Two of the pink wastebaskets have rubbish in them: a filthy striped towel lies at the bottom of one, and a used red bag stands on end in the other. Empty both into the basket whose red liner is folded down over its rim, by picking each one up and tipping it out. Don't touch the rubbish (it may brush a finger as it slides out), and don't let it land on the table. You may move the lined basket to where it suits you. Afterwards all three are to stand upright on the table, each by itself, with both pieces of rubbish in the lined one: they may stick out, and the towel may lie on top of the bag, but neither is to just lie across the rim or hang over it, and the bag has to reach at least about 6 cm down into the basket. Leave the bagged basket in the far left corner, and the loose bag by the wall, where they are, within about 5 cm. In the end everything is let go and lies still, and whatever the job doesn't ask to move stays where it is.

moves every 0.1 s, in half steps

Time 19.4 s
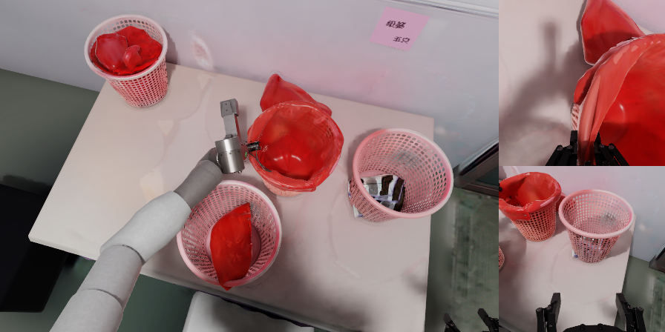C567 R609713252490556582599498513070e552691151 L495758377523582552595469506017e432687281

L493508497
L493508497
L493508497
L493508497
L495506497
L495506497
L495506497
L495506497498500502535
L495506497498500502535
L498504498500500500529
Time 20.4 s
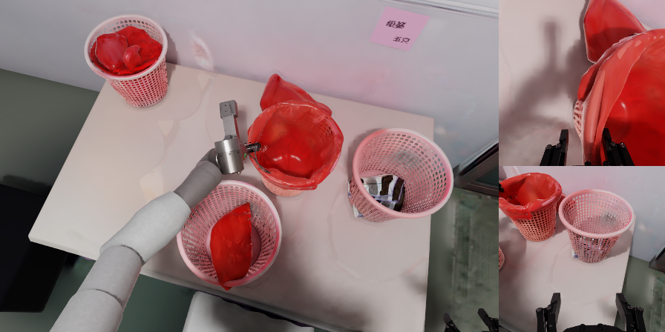C567 R609713252490556582599498513070e552691151 L494760376523583551595470507046e432687280

L502498502500500500510
L502496502
L502496502
hold
hold
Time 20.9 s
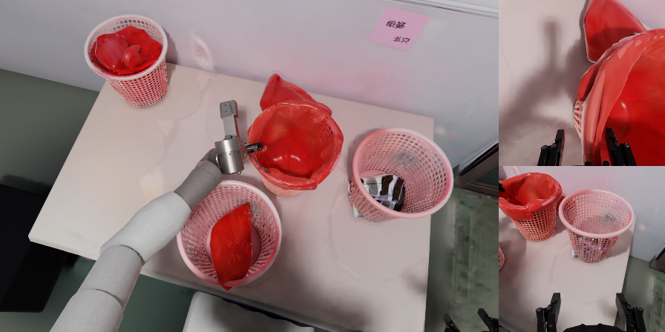C567 R609713252490556582599498513070e552691151 L494760376522583551595470507051e432687280

L494452489500500500513
L486410474500500500513
L486386474502500498508
L485388472
L492430485
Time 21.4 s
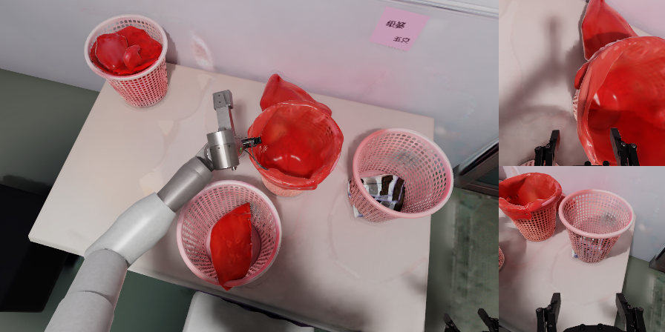C567 R609713252490556582599498513070e552691151 L491738370522583551595470507064e424688279

L498476498
L498504498
hold
hold
L495496505502502502500e492498501
L490482514511508504500e475488506
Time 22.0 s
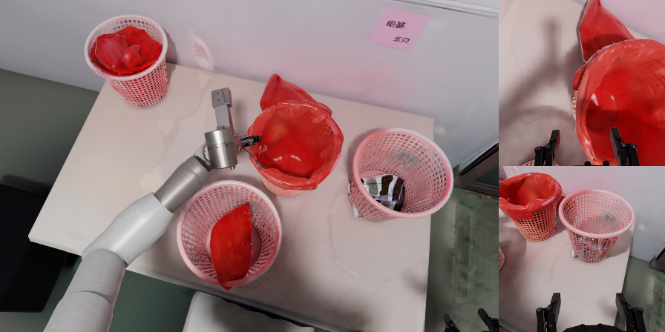C567 R609713252490556582599498513070e552691151 L491737370523583552595470505064e421687279

L484464525521518507500e449476512
L478454528530528510500e428462515
L468458517530534511500e409448514
L459472494525540516500e398436508
L444494468519544519500e392428497
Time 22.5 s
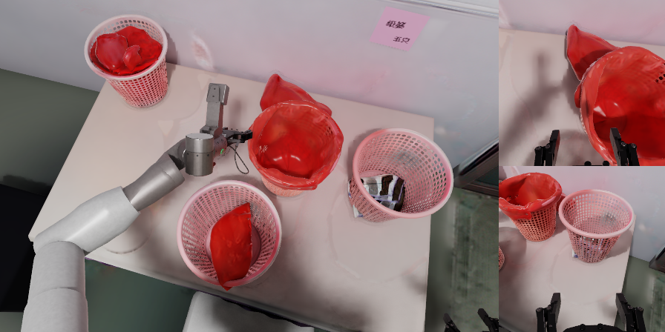C567 R609713252490556582599498513070e552691151 L484728372533572561594481472064e401676281

L430518440509544519500e390422483
L414542414499542518500e394418470
L404554393490538516500e402420459
L400558378481530511500e413426451
L406552375477522508500e429434446
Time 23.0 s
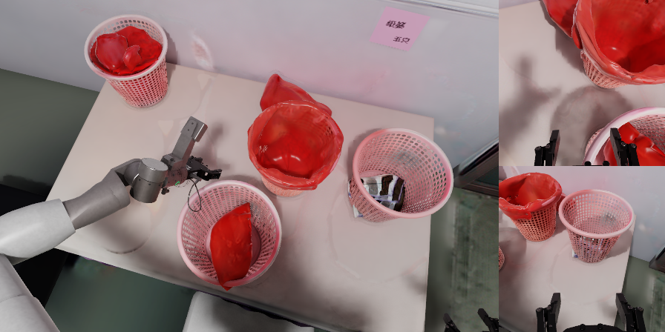C567 R609713252490556582599498513070e552691151 L463740347543580542581487443064e377657273

L422542387478516503500e444446450
L443528408482510501500e461462459
L465516443490506500500e478478473
L488504478e490490489
L499500496
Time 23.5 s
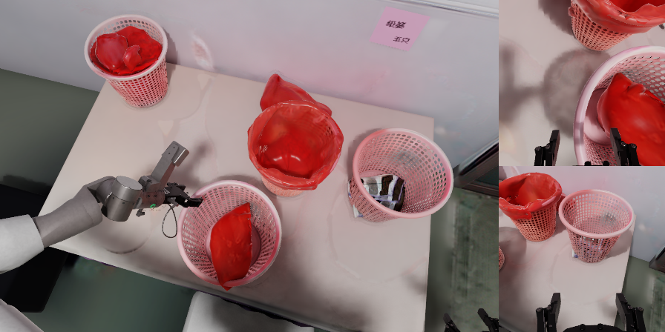C567 R609713252490556582599498513070e552692152 L453745331545584530577481439064e369650265

hold
hold
hold
R505502503500502502500e501504504
R519508517505508503500e504512515
R538520535507516509500e509524531
